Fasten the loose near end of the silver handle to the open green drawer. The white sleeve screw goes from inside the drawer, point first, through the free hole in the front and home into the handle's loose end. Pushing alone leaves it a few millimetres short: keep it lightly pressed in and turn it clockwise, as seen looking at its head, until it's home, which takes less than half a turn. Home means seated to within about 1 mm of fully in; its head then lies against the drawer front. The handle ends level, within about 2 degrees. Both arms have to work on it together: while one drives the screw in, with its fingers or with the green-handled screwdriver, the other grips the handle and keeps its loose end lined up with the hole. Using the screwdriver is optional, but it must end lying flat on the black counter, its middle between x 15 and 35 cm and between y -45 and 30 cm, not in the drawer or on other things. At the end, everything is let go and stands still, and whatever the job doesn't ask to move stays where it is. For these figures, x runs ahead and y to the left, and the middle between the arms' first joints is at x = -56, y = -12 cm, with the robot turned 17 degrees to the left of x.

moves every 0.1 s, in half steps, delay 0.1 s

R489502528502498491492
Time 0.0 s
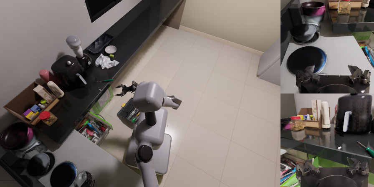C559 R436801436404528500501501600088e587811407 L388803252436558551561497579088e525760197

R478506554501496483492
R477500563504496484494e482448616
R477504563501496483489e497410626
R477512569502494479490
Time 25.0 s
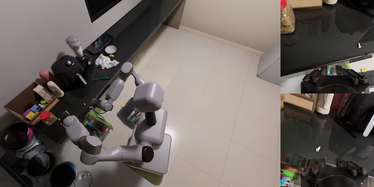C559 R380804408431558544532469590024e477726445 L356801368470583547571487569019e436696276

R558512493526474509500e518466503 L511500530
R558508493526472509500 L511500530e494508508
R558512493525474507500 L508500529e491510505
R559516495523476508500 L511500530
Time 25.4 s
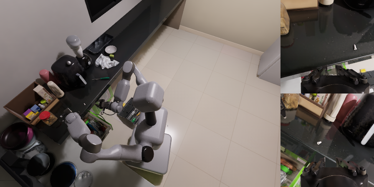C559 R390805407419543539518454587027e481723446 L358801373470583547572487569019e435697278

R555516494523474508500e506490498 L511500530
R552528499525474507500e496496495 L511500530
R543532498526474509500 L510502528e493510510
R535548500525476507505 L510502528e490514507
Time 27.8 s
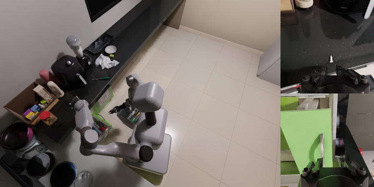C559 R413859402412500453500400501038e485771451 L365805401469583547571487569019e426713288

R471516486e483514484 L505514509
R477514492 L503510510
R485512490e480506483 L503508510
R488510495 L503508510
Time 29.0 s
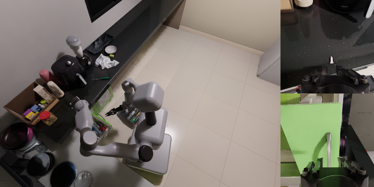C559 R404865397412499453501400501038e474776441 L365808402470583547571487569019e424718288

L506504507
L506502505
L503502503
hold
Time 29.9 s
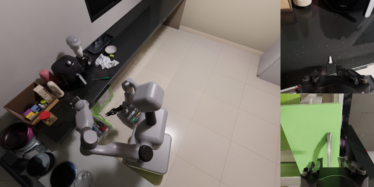C559 R404865397412500453500400500038e474776441 L365808403470583547571487569019e424717289

R486500496 L496512507
R486500494 L495514506499498498500
R483500492 L493512506
R485500492 L495512506500496500500
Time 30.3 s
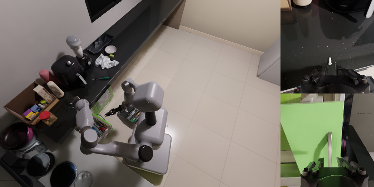C559 R402865396412500452500400500033e474776440 L365810405470583547571486569019e424718291

R487500491500500500495 L495512506
R487500491500500500495 L497514505
R485498492 L495512506e492522502
R484498494 L495514504e492524500
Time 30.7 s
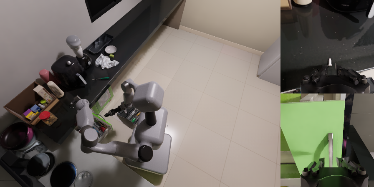C559 R400866395412500452500400500030e473776439 L364812406469583547570486571019e423720293

R483498492 L497514505
R485498492 L496512499
R485496492 L498508501
R485496492 L501506502
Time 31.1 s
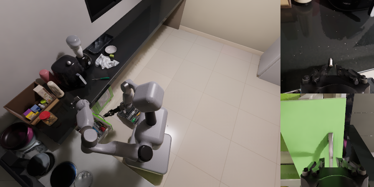C559 R397866394412500452500400500029e472776438 L363814406469583547569486571019e423723293

R485496492 L500506500
R490498495 L498506501
R493498498 L498508499
R496498499 L498508499
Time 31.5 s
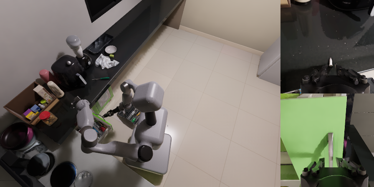C559 R396865393412500452500400500029e471776438 L363815407469583547569486571019e422724293

L499508498
L500508500
L500508500
L499510498
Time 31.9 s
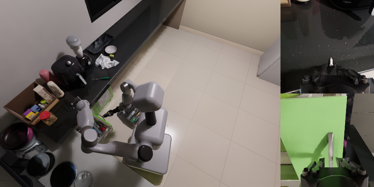C559 R395865393412500452500400500029e471776438 L363816407469583547569486571019e422724293

L499510498
L501512498
L500500500
hold
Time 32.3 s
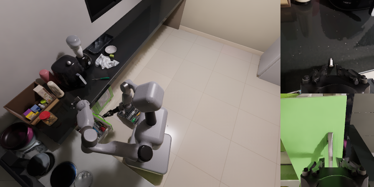C559 R395865393412500452500400500029e471776438 L363816407469582547569486571019e422724293

hold
hold
hold
hold
L501502498
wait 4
R500500500500500500471 L499502498502500499480
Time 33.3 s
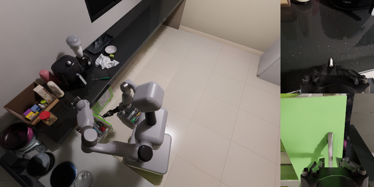C559 R395865393412500452500400500029e471776438 L363816407469583547569486571019e422724294

R500500500500502500471 L499502498502500499480
R500500500500502500482 L498500499501500502489
R500500500500500500490e509502508 L498500501501500502491
R500500500500500500490e509502508 L500500500500500500491
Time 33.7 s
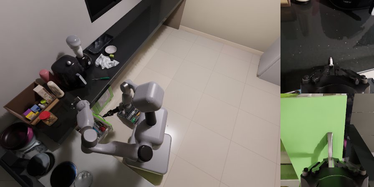C559 R395865393412500452500400500012e471776438 L363816407469582547570486570010e422724293

R500500500500500500490 L500500500500500500491
hold
hold
L501476498
L505452494
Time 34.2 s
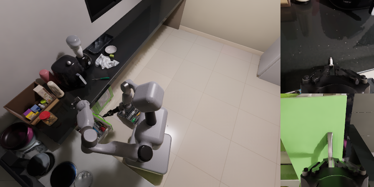C559 R395865393412500452500400500012e472776438 L363816406469583547570486570010e422724293

L501456498
L501480502
hold
hold
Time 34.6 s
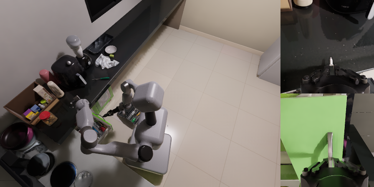C559 R395865393412500452500400500012e472776439 L364810406469582547570486570010e423721292

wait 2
L499508502
L497516503
L497520503
L497518505
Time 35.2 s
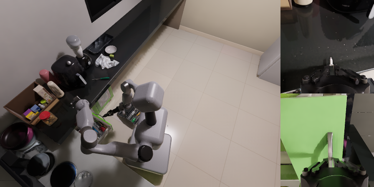C559 R395865393412500452500400500012e472776439 L363812406469582547569486571010e423722292

L497516505
L497512503
L498510501
L499508502
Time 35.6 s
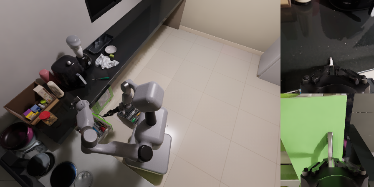C559 R395865393412500452500400500012e472776439 L363815406469582547569486571010e422724293

L501506502500500500514
L501504502500500500510
L501502502500500500507
hold
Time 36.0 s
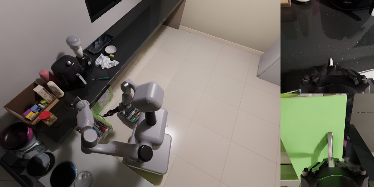C559 R395865393412500452500400500012e472776439 L363816406469582547569485571018e422724293

hold
hold
L498500501
L497500503
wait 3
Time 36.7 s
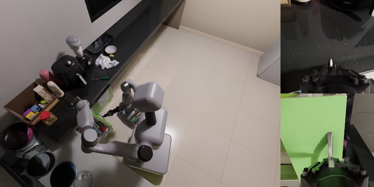C559 R395865393412500452500400500012e472776439 L362816407469582547569486571019e422725294

hold
L501502498
hold
L501502498500500500481
L501502498500500500481
L499500498500500500490
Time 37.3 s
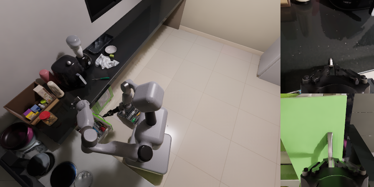C559 R395865393412500452500400500012e472776439 L363816407469582547569485571010e422724293

L499500498500500500491
L499500498500500500491
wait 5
L503476497
L505452494
L502458499
L499480504
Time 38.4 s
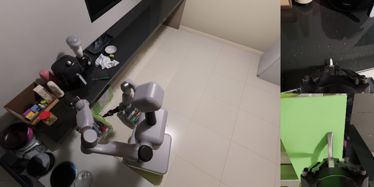C559 R395865393412500452500400500012e472776439 L363811406469583547569486571010e423722292

L503498503
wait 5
L517498480501516504491
L532498459502532506491
L534502438499536504491
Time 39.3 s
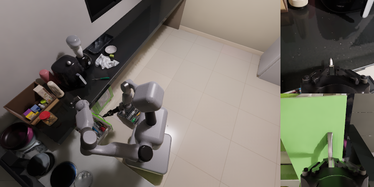C559 R395865393412500452500400500012e472776439 L366810404472581551575486564010e423720288

L536502439499536504491
L539502443501536504491e516464447
L537502441501536504491e521458456
L532514439499536504491
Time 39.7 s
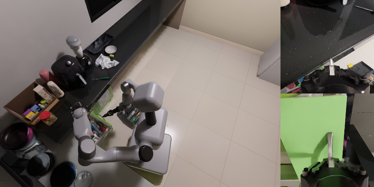C559 R395865393412500452500400500012e472776439 L374809394484580558591488541010e424716275

L529522443499534504491
L529542450499534504491
L529554458501536504491e499506490
L516540470501520502491e501500502
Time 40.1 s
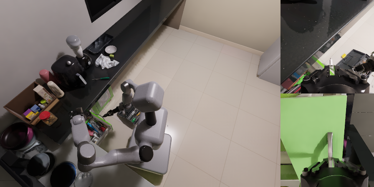C559 R395865393412500452500400500012e472776439 L381814384498579562599492514010e426715269

L509546472499516502491
L517554478499526504491
L515562475498522501491
L514560477499522502491
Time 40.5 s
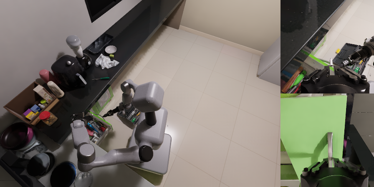C559 R395865393412500452500400500012e472776439 L385824380506579562600494498010e425718269

L516564477501526504491
L516560477501522502491
L515562475499522502491
L518564476499526504491
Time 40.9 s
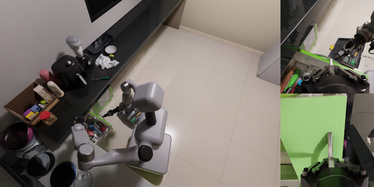C559 R395865393412500452500400500012e472776439 L388835376515578561598496480010e422724271

L514560477499522502491e487544506
L511564482498520501491e486552510
L512566492502522501491
L514568492501522502491
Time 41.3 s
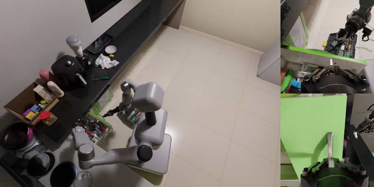C559 R395865393412500452500400500012e472776439 L392847373524578557593499464010e420732273

L508546491498512501491
L501536498499508502491
L502536499501510502491
L506540500500508500491e496540507
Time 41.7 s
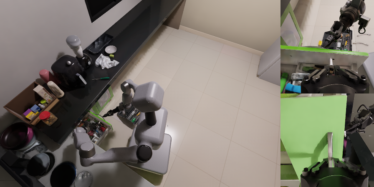C559 R395865393412500452500400500012e472776439 L393856372528578555589500454010e418739277

L501534498498506501491e497536503
L501524502
L501518502500504500491
L502518501
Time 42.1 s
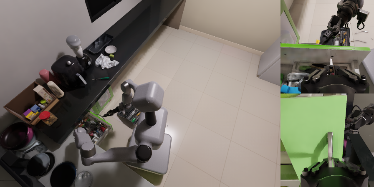C559 R395865393412500452500400500012e472776439 L394862372530579554587500451010e418745279

L500516500501504502491
L502516499
L502518499498504501491
L502514499e499520498
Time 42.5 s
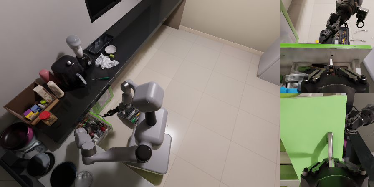C559 R395865393412500452500400500012e472776439 L394864373531578553586501449010e418747280

L499506498e500514492
hold
L497502497
L499502496
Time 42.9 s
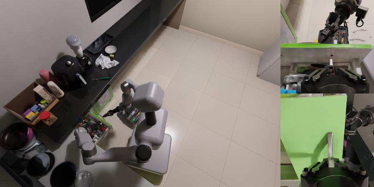C559 R395865393412500452500400500012e472776439 L395866373532579553585500448010e418750280

L499502496
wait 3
L503504503
L506506507
L510508512
L512508513
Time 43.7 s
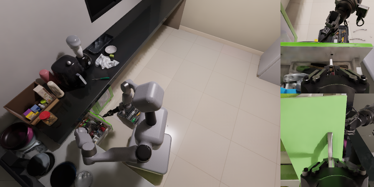C559 R395865393412500452500400500012e472776439 L395866373532579552586500448010e418750280

L511504509
L509502510
L508502514
L508500512e501510496
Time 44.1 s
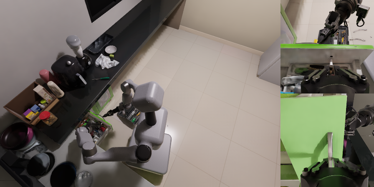C559 R395865393412500452500400500012e472776439 L396867375532579552586500448010e418751281

L506500507e500510494
L503498503
hold
hold
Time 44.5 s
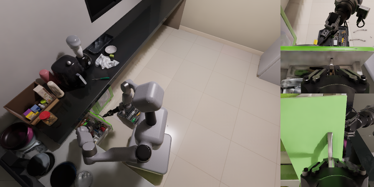C559 R395865393412500452500400500012e472776439 L397867376532579552585500448010e418752281

L505498503
L507498504
L504498505
L499496504
L499496504
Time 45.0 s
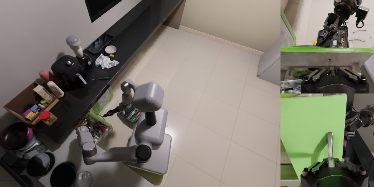C559 R395865393412500452500400500012e472776439 L398867377532579552585500448010e418752281

L502498506
L502500506
L502500508
L502500508
L502500506
L502500506e501508496
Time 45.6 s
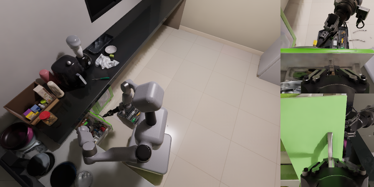C559 R395865393412500452500400500012e472776439 L398867377532579552585500448010e418752281

L502500508e501510496
L504500505
L502500506
L502500506
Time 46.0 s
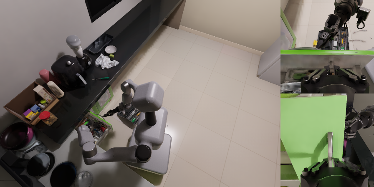C559 R395865393412500452500400500012e472776439 L399868378532579552585500448010e418753281

L502500508
L502498508
L502498508
L502498506
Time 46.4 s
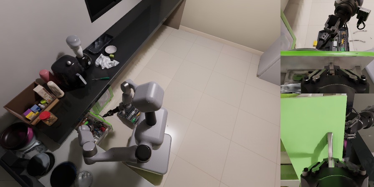C559 R395865393412500452500400500012e472776439 L399868379532579552585500448010e418753281

L504498507
L505498509
L505496509
L505496509
L505496509
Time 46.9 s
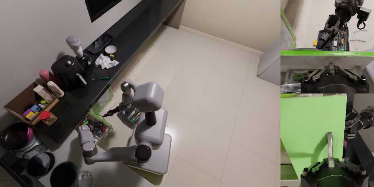C559 R395865393412500452500400500012e472776439 L399868379532579552586500448010e418753281

L505496509
L505496509
L500500500
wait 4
L501498502498498515491
L501498502496498528491
